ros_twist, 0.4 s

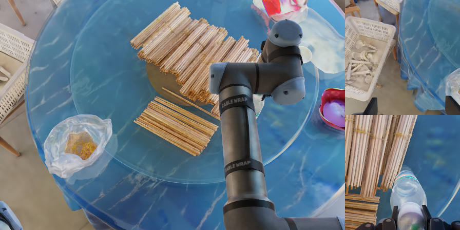R 635 -406 221, 0 0 -100, -19 -98 0, 34. L 374 455 405, 49 3 -87, 0 -100 -3, 88. Camera 61 -241 1223, 41 8 -91, 19 -98 0

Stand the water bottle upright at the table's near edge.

right_twist: {linear: {x: -0.012, y: -0.003, z: 0.101}, angular: {x: 0.00, y: 0.00, z: 0.00}}
right_gripper: {position: 0.000}
left_twist: {linear: {x: 0.000, y: 0.000, z: 0.000}, angular: {x: 0.00, y: 0.00, z: 0.00}}
left_gripper: {position: 0.088}
